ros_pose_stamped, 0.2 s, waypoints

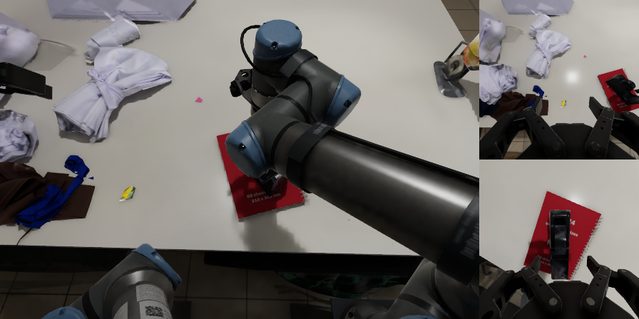R 451 -49 168, 1 0 -100, 61 -79 0, 88. L 377 373 420, 47 0 -88, 1 -100 0, 87. Camera 87 4 744, 47 1 -88, 2 -100 0
right_pose: {position: {x: 0.4511, y: -0.0492, z: 0.1676}, orientation: {x: 0.946, y: 0.324, z: 0.005, w: 0.000}}
right_gripper: {position: 0.0876}
left_pose: {position: {x: 0.3768, y: 0.3734, z: 0.4204}, orientation: {x: -0.970, y: -0.004, z: -0.243, w: 0.001}}
left_gripper: {position: 0.0870}

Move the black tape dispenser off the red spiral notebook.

right_pose: {position: {x: 0.4537, y: -0.0393, z: 0.1600}, orientation: {x: 0.943, y: 0.334, z: -0.003, w: 0.002}}
left_gripper: {position: 0.0876}
